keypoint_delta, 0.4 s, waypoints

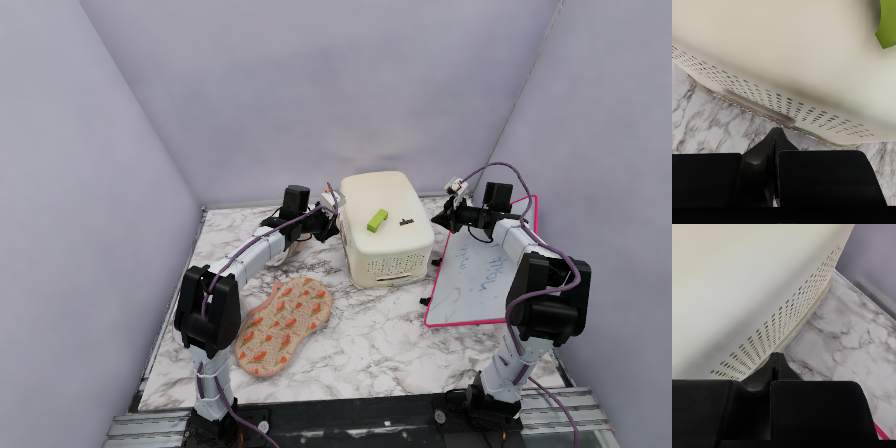R 296 661 582, -67 40 62, 65 -8 75, 0. L -18 661 544, 73 49 47, 55 -2 -84, 0. Camera 822, -2 76 65, 100 3 0

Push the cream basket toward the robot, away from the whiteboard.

R479500497501500499501500499 L521499503500500500500500500
